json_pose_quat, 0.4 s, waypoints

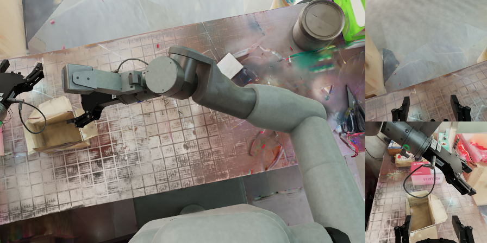R 359 226 228, 7 86 -51, 100 -9 0, 70. L 471 334 207, 79 -23 -57, -28 -96 1, 70. Camera 151 19 961, 17 -3 -98, -17 -99 0
{"right": {"position": [0.359, 0.226, 0.228], "rotation": [0.336, -0.642, -0.586, -0.364], "gripper": 0.070}, "left": {"position": [0.471, 0.334, 0.207], "rotation": [0.068, 0.878, -0.123, 0.458], "gripper": 0.070}}

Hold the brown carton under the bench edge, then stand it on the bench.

{"right": {"position": [0.299, 0.234, 0.152], "rotation": [0.275, -0.639, -0.667, -0.266]}}
